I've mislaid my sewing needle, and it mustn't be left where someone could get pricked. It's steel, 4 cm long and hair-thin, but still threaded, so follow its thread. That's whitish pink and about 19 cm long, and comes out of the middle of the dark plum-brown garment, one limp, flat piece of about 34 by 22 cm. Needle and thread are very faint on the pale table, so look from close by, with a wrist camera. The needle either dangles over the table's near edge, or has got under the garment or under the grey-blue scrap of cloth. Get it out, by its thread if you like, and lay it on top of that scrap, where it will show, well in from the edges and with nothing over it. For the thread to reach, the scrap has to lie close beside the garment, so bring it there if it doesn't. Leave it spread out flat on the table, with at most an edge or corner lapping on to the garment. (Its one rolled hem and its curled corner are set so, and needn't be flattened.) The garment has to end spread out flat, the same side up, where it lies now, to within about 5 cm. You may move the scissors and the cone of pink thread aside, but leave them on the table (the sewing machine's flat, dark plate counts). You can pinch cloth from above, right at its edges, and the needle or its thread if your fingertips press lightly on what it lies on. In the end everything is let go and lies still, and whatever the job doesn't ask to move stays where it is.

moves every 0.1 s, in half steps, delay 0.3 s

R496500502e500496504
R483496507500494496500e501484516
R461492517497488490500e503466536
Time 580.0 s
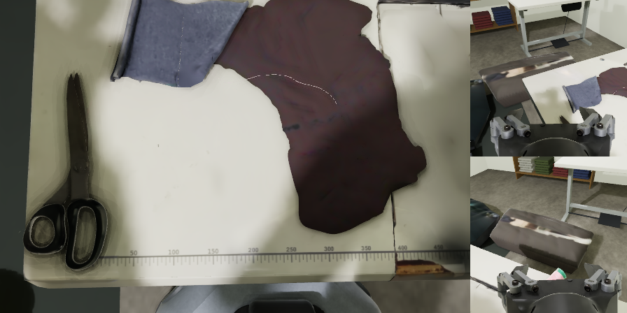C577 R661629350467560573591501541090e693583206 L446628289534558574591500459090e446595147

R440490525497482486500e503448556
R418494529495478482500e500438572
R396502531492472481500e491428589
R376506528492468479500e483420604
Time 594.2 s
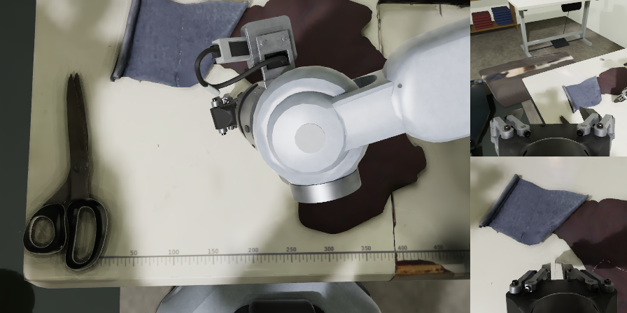C577 R518679306488593535595500530018e606572300 L446628289534558574591500459090e446595147

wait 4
R500506502
R500510504
R500514502e514548501
R500514500e518562500
R498512494
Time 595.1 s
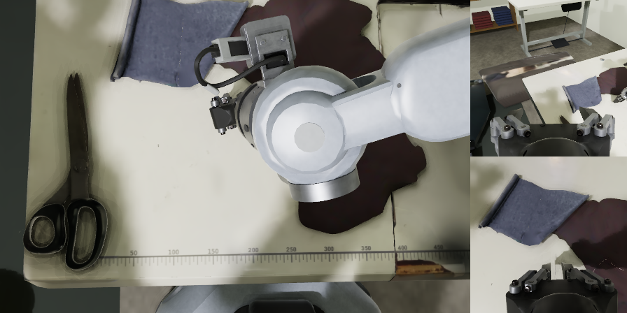C577 R518680307488593535595500530018e607575300 L446628289534558574591500459090e446595147

R496504498
R500500500
hold
hold
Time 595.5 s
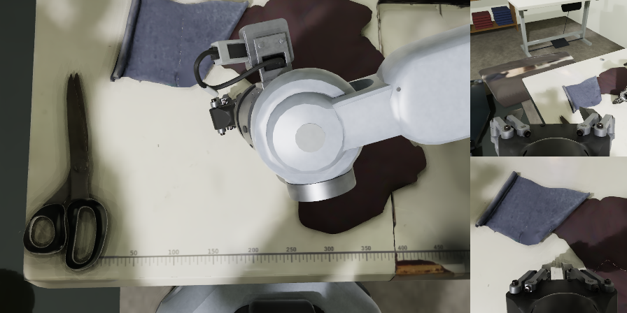C577 R518682307489593536595500530018e609581300 L446628289534558574591500459090e446595147

hold
R500502500500500500491
R500504500500500500491
R500506500500500500491e506524498
R500506500e506526498
R500506498500500500493
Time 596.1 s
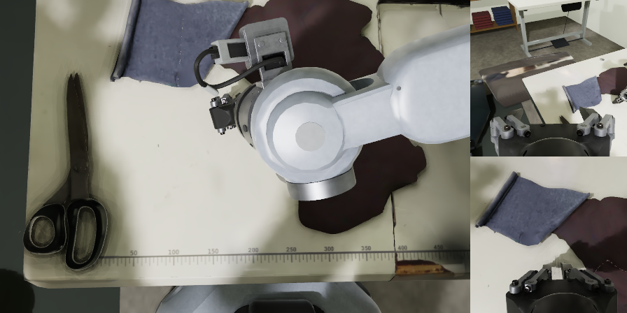C577 R518682307488593535595500530013e609581300 L446628289534558574591500459090e446595147

R502506498
R504506498
R504506498
R504506498
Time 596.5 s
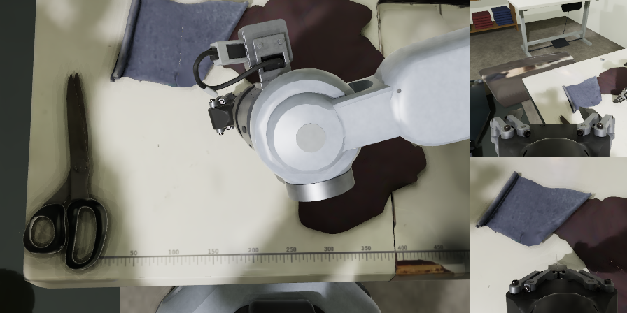C577 R518682307488593536595501531000e610584300 L446628289534558574591500459090e446595147

R504506498
R504504498
R504504498
R504504498
R504504498
R502494500
R500482502
R495470508498494500500
R487464515500490502500
R482472526502476502500
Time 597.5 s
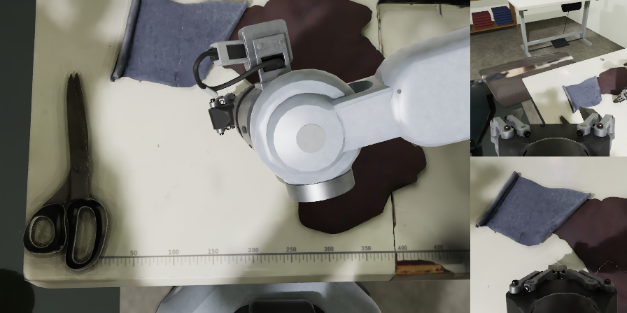C577 R518682307489593535595500531000e611583300 L446628289534558574591500459090e446595147

R476482528500460500500e524492498
R475488542500450500500e526492498
R468492547500444502500
R470492553502444500500
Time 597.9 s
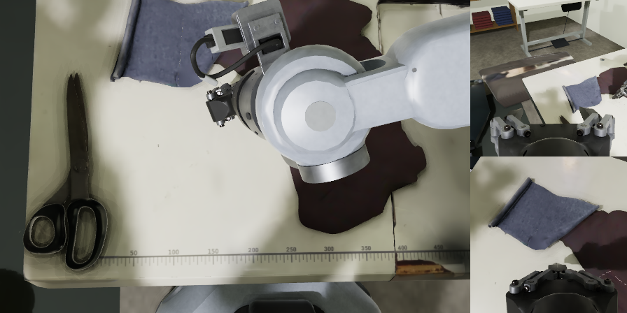C577 R515677309483593533590500544000e612580300 L446628289534558574591500459090e446595147

R474494554502444498500
R480496544500456500500e484452501
R487500535500468500500e476444500
R491504531504478498500
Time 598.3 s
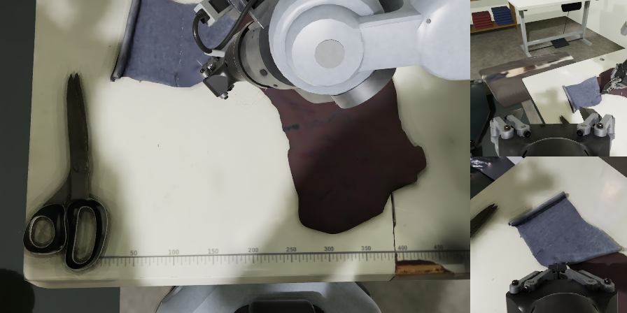C577 R508676317471593522563501578000e615577300 L446628289534558574591500459090e446595147

R490512529502486498500
R488516521500490500500e464472499
R490520521500490500500e462466497
R494516523504490498500
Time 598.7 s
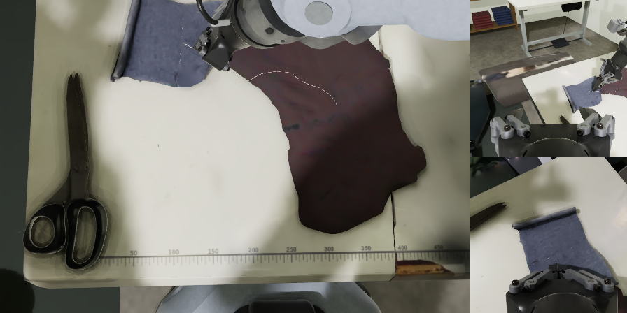C577 R505677323467593515544501590000e612570300 L446628289534558574591500459090e446595147

R494514523502492500500
R493506511
R499504506e488488499
Re490486499
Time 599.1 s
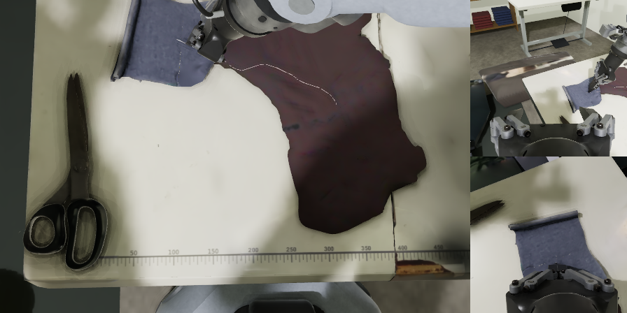C577 R503681326466593513537501593000e606567300 L446628289534558574591500459090e446595147

hold
hold
hold
hold
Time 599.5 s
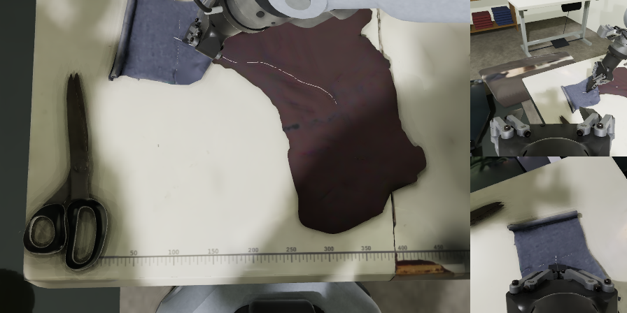C577 R502681327465593512536501593000e604566300 L446628289534558574591500459090e446595147

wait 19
R500498500500500500514
R500498500500500500508
R500496500500500500516
R502492498500500500511e492480497
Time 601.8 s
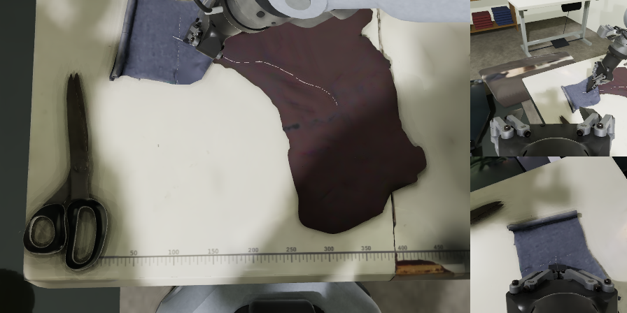C577 R502681327465593512536501593001e604566300 L446628289534558574591500459090e446595147

R508474495500500500519e500462494
R514460495502500500513
R514452495502500500526
R511452493500500500520
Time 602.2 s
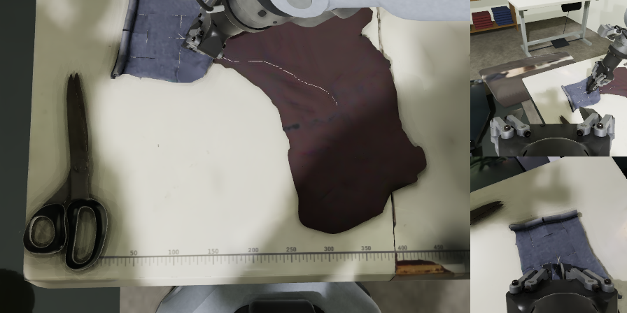C577 R503680327466593512537501593021e605562299 L446628289534558574591500459090e446595147

R509448491500498502533
R511446493500498502523e511442483
R509450491500500502532e504438482
R512452497502500500521
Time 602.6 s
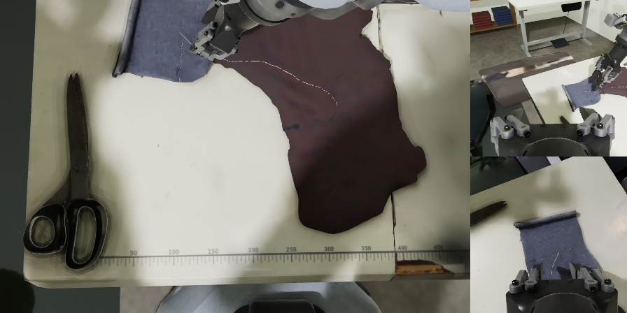C577 R507673326467593513537501593047e607556298 L446628289534558574591500459090e446595147

R510468495502500500519
R504476498502500502510
R498486494500498502505e495480492
R494490499e494484495
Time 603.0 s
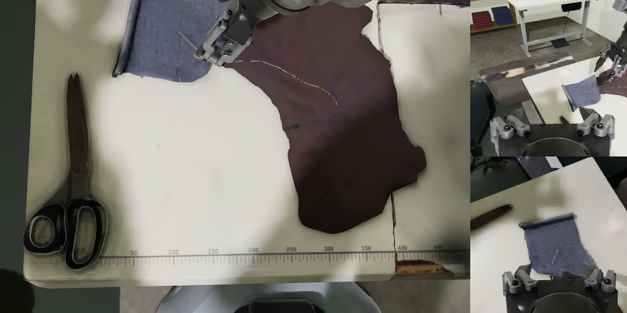C577 R510664325466593513537501593082e609547295 L446628289534558574591500459090e446595147

R496496502
R496498500
R496498498
R496498498
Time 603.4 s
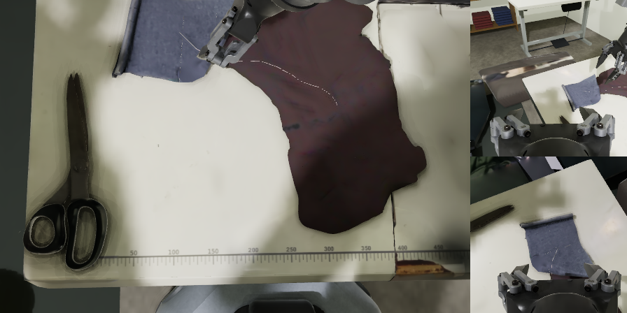C577 R510662324466593513537501593089e609544294 L446628289534558574591500459090e446595147

R496498498
hold
hold
hold
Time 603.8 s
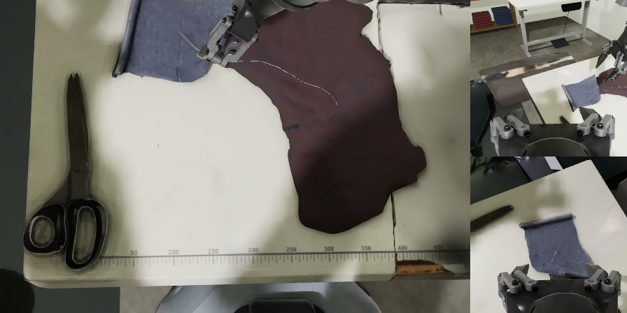C577 R510662324466593513537501593089e609544294 L446628289534558574591500459090e446595147

hold
hold
hold
hold
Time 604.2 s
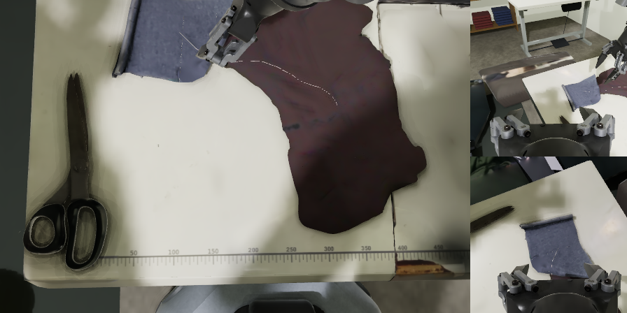C577 R510662324466593513537501593089e609544294 L446628289534558574591500459090e446595147

hold
hold
hold
hold
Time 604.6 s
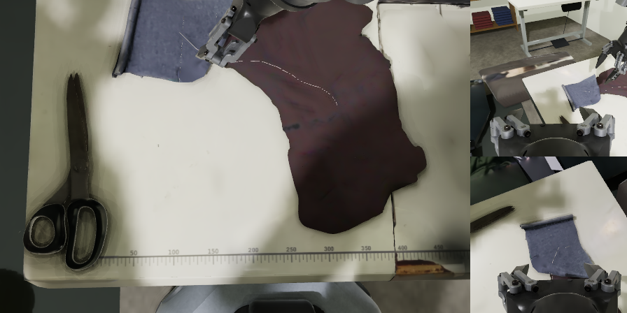C577 R510662324466593513537501593089e609544294 L446628289534558574591500459090e446595147

done
